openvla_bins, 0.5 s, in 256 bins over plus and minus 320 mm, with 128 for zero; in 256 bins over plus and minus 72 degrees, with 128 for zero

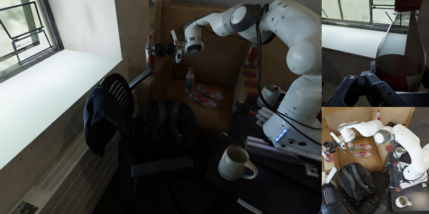R -76 -362 1180, -100 8 -5, -9 -67 73, 63. Camera 588, 1 -76 -65

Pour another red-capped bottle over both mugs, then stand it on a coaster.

128 129 129 128 128 128 66
